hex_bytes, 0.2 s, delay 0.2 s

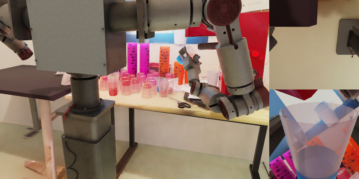R 311 155 1187, 14 -33 93, 80 60 9, 71. L -503 272 1239, -2 100 -3, 94 1 -34, 82. Camera 456, 0 30 95, 100 1 0

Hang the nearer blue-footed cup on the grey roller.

83A86C91980D825AEE37880080080080080080001C
